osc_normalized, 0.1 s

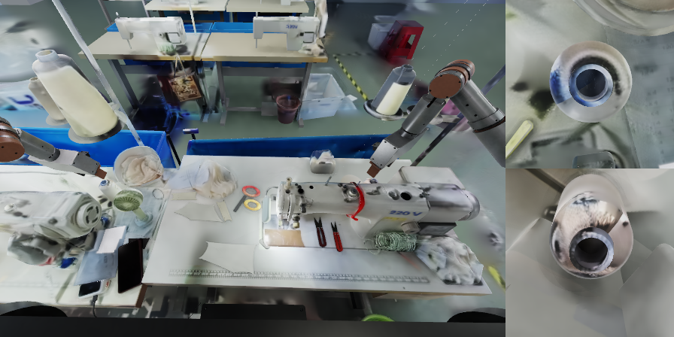R 581 -406 205, 1 1 -100, 56 -83 0, 72. L 590 574 147, 29 -6 -96, -16 -99 1, 69. Base. Head 0 50. Camera 156 4 716, 63 1 -78, 1 -100 0

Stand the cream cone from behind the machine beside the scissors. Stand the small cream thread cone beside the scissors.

[0.002, -0.002, -0.009, -0.001, 0.010, -0.008, -0.99, 0.003, -0.001, -0.010, 0.000, 0.000, 0.000, -0.91, 0.000, 0.000, 0.000, 0.000, 0.000]
